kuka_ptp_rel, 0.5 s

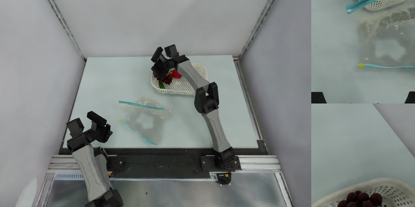R joints 26 144 136 -39 -25 -32, 539 7 108, 38 65 -65, 90 -42 11, 74. L joints 30 27 31 -64 44 50, 141 279 114, 66 -42 -62, -54 -84 0, 39. Camera -177 1 955, 50 3 -87, 0 -100 -3

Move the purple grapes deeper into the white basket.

R: PTP_REL {A1 0.06, A2 -0.51, A3 -1.00, A4 0.70, A5 0.17, A6 -0.12}
L: GRIP(38.2)
